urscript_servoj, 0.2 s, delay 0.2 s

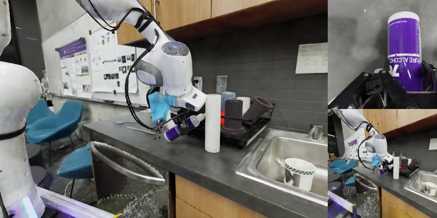R joints 9 7 -53 -140 71 145 -41, 425 -330 189, 55 11 -83, 72 43 54, 47. Camera -178 -491 394, 91 36 -19, 36 -93 -3
servoj([0.1502, 0.1182, -0.9210, -2.4372, 1.2361, 2.5386, -0.7167])
rq_move(120)

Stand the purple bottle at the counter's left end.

servoj([0.1856, -0.1877, -0.7992, -2.6275, 1.0261, 2.9657, -0.6071])
rq_move(235)
